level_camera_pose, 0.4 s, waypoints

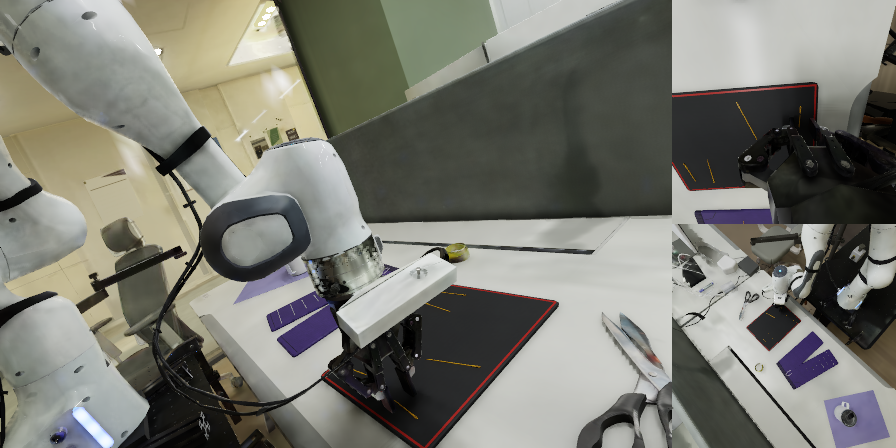R -40 323 398, 0 100 -1, -89 0 -46, 30. Camera 353, -8 20 98, 93 37 0
R490581349500600499411500454030

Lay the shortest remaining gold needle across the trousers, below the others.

R490585349500600500413500451030
